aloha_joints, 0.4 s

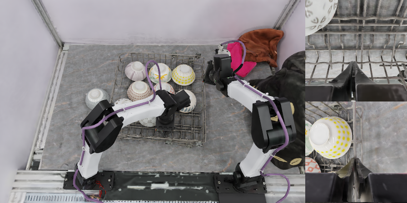R joints 12 102 65 -2 4 23, 466 -195 107, 76 11 -64, -7 -96 -26, 5. L joints -55 115 86 -58 -3 -51, 199 -3 55, 7 -2 -100, -7 -100 2, 0. Camera -143 26 978, 48 2 -88, 2 -100 -2
[-0.952, 2.013, 1.500, -1.006, -0.049, -0.882, 0.00, 0.216, 1.787, 1.141, -0.043, 0.069, 0.393, 0.06]

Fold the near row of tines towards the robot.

[-0.975, 2.066, 1.479, -0.991, -0.068, -0.888, 0.00, 0.216, 1.787, 1.141, -0.043, 0.069, 0.393, 0.00]
